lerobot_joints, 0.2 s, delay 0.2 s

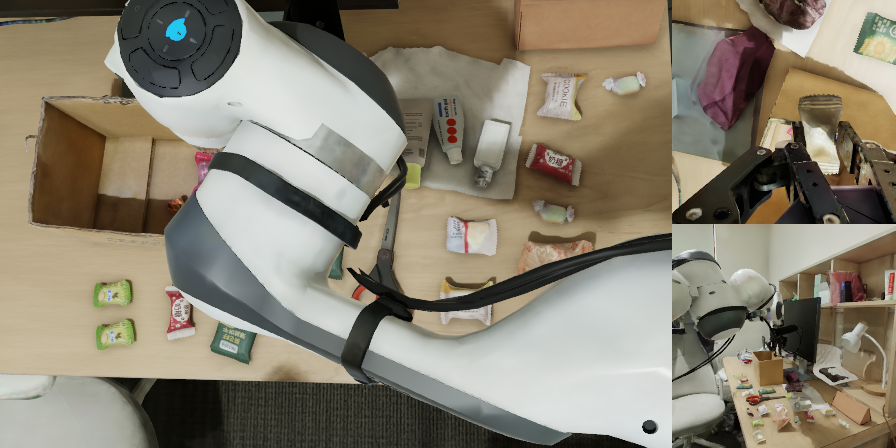R joints -26 65 75 -80 -64 112 -41, 708 291 196, 17 14 -98, -98 -3 -17, 30. Camera 469 132 868, 19 12 -97, -14 -98 -15
{"j1.pos": -25.7, "j2.pos": 64.6, "j3.pos": 74.9, "j4.pos": -80.4, "j5.pos": -64.0, "j6.pos": 112.0, "j7.pos": -41.5, "grip.pos": 34}

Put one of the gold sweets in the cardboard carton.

{"j1.pos": -15.5, "j2.pos": 65.4, "j3.pos": 71.8, "j4.pos": -73.3, "j5.pos": -66.7, "j6.pos": 114.2, "j7.pos": -37.1, "grip.pos": 34}
